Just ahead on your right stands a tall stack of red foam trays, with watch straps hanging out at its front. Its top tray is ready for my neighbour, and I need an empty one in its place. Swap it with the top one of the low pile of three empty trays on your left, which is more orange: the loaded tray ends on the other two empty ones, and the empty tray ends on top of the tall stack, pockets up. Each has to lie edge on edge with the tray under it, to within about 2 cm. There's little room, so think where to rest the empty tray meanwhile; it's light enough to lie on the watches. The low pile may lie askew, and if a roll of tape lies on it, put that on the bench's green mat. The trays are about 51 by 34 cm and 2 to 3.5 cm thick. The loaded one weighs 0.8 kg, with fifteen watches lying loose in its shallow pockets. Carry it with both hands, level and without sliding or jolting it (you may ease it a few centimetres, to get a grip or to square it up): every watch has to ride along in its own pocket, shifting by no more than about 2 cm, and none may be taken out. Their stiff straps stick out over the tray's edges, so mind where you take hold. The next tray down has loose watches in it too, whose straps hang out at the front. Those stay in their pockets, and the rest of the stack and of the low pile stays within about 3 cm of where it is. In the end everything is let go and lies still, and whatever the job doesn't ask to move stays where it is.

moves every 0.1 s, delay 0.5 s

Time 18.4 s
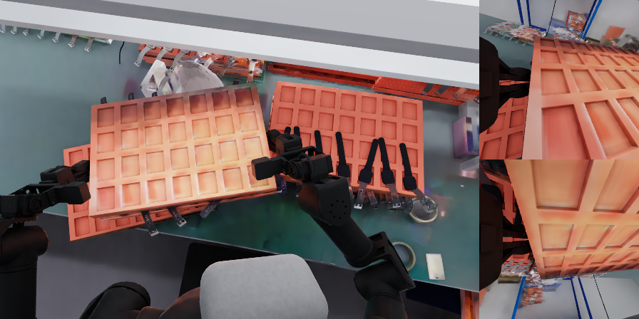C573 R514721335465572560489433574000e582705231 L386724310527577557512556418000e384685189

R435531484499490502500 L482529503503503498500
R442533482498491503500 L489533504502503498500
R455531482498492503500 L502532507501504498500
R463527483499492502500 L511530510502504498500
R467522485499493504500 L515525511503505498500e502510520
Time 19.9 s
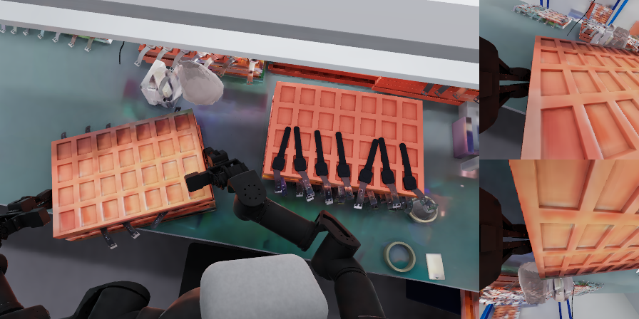C573 R467762334459575553481437575000e556702244 L342765297522579557521553418000e379685207

R498498499500499501500e504495506 L500498502501500500500
R501498500e507494507 L498498502
R503497501500499500500 L496499501
R505492493503500501500 L494493505500499501500
R507488484506500502500 L495488510499498502500
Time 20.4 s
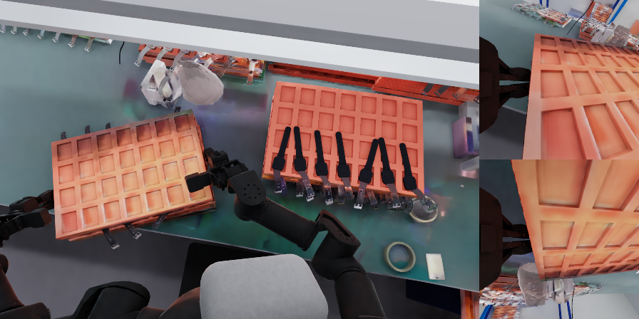C573 R467763334459574553481436575000e557702245 L342766297523579557521553418000e379685209

R508484470509500503500 L496477518499498504500
R509478461512499504500 L496472522499498505500
R505482463509498503500 L497474520501499504500
R504488471506499502500e519505485 L498481515501499503500
R502493486503500502500 L499491507
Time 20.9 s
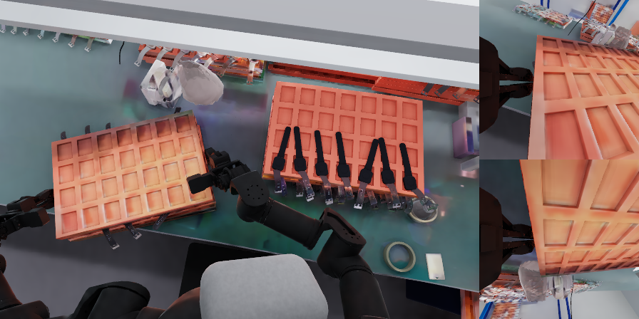C573 R468761333457572555481434572000e561701245 L340765298522579557522553418000e378684209

R501500494 L501496503
hold
hold
hold
hold
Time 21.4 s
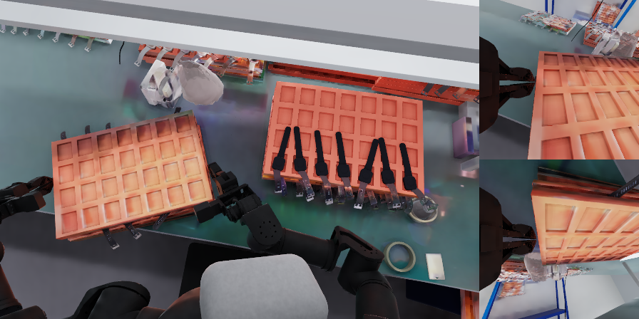C573 R471752319453560565484422560000e573706235 L338754306515581557521554418000e378683207

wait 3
R498499503501500499500
R495499505 L500501501500499500500
R491498504 L502502501
R489498502 L505501502
R487497498500498500500 L508500503
R485496493500496501500 L510500503500502499500
R486491492500496501500 L510494503501503499500
R485486492500496501500 L510489503501503499500
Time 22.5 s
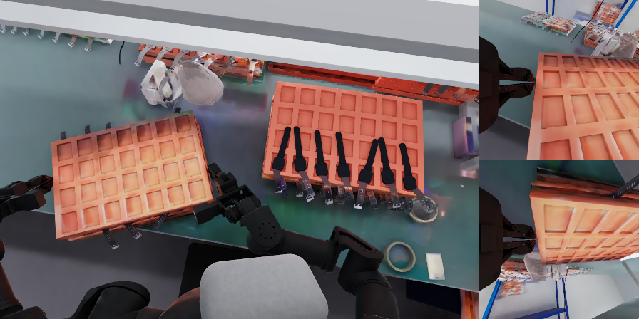C573 R471751319454559566485422560000e572706235 L338754307514581557522554418000e378684206

R485474492501496502500 L510476504502502499500
R485464492502496502500 L509466504502502499500
R486455493503496502500 L509456505503503500500
R486450493503496502500 L508451505503503500500
R490450493502497502500 L512450505503502500500
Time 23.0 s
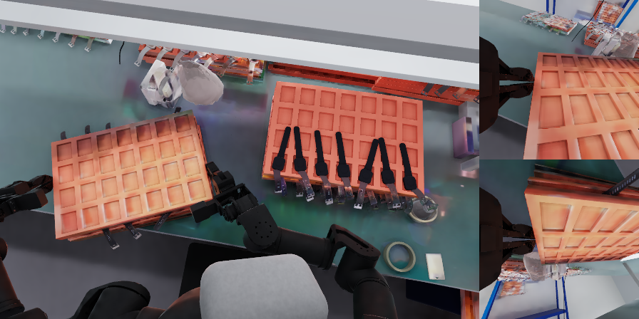C573 R470751320455560566484422560000e571706237 L339753307513582556522553418000e379684205

R493451493503497502500 L515451506503502500500
R506458493503497502500 L528458508503504500500
R516464491502498502500 L538465510503505500500
R530476491501500501500 L552478512502506499500
R537484491501500501500 L560487513502506499500
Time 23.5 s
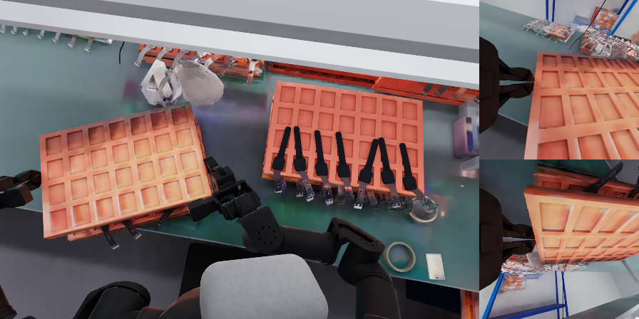C573 R470734320455559567484421559000e573702241 L339735307513581557522554419000e378682201

R547493491501500501500 L570495513501508499500
R550496490501500501500 L575498514501508499500
R553497489500501501500 L579499514501508499500
R553495490500501501500 L580499514500508499500
R550495491500501501500e536487456 L577499513500508499500
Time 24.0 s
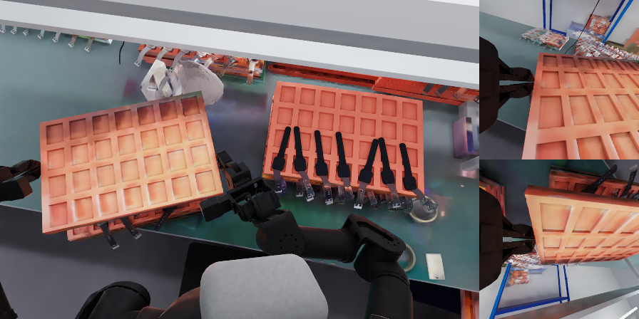C573 R484718319456557569487419558000e584697241 L353719310514579559520556420000e380683197

R547495491501501501500e531485457 L574499512501508499500
R538497491501501502500 L565499509500507499500
R531497492 L559499507500507499500
R517496493500499501500 L545499504500506499500e502505513
R509496494 L536499502500505498500e502505510
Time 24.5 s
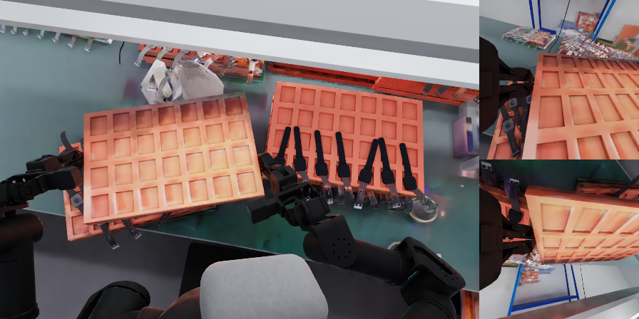C573 R515718318460557572490420558000e607690225 L384719318518579558514556419000e383688197

R496496494501497502500 L523499501500504498500
R490496495501497502500 L516499499500504499500
R486497495500497502500 L512499498500503499500
R486496495500497502500 L512499498500503499500
R486496495500496502500 L512499498500503499500
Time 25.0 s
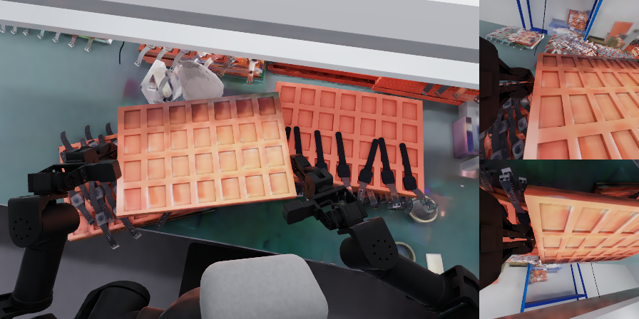C573 R537718317464557574493419559000e620682210 L406719323521579557510556418000e383689203

R486496495500496501500 L512500498500503499500
R486496495501496501500 L513500498500503499500
R486496495501497502500 L512499498500503499500
R486497495500497502500 L512499498500503499500
R486497495500497502500 L512499498500503499500
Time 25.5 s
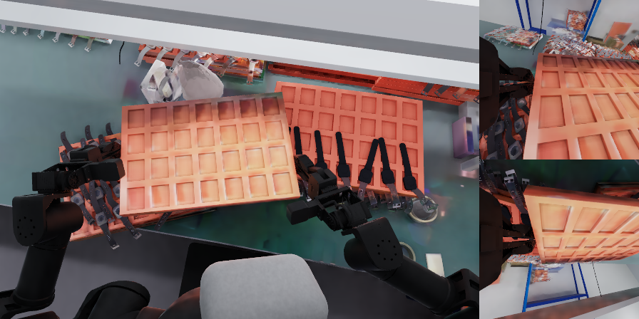C573 R539718317465557574494419559000e621680208 L408719323521579557510556418000e383690204

R486496496501497502500 L512499498500503499500
R486496496501496502500 L512499498500503499500
R486496495500496502500 L512499498500503499500
R486497495500497501500 L513499498500503499500
R486497495500497501500 L513499498500503499500
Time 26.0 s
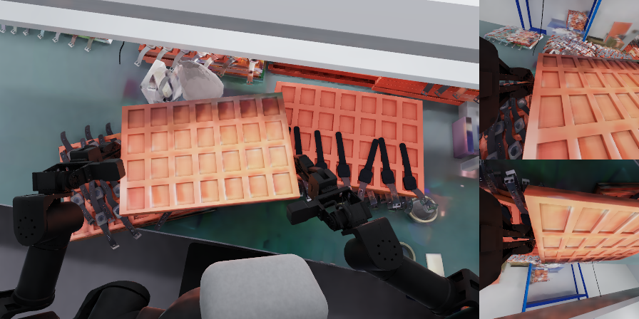C573 R539718316465557574494419559000e621680208 L408719323521579557510557418000e383690204

R485496495501496502500 L512500498500503499500
R490496495501496502500 L516500499500504498500
R495496495500497502500 L521500500500504498500
R507497496500498501500 L533500504500505498500
R516497496501499501500 L543499506500506499500
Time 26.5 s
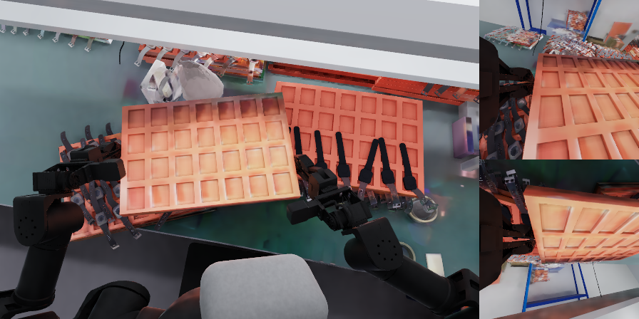C573 R539718317465557574493419559000e621680208 L408719323521579557510557418000e383690204

R528498497500500501500 L556499509500507498500
R535498497500501501500 L563499511500508498500
R546497498501502501500 L574499512499509498500
R551498497500501501500 L579499514499509498500
R558498498500502500500 L587499515500511498500
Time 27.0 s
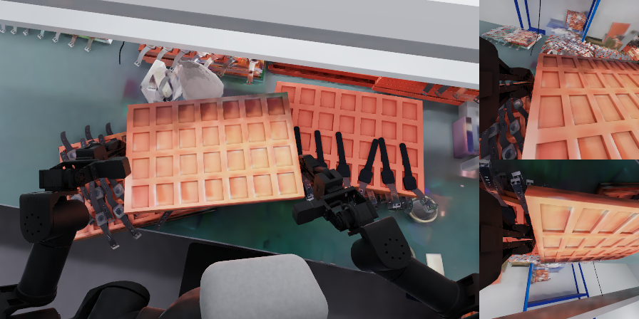C573 R544717317465557575494419559000e623675205 L413719325522579557509557418000e382690208

R560498499500503500500 L590500516500511498500
R563500499500503500500 L593501516499510498500
R565499500501503501500 L596500517499510498500
R564500500500503501500 L596499516499510497500
R562500501500503501500e500488502 L594499515499510497500
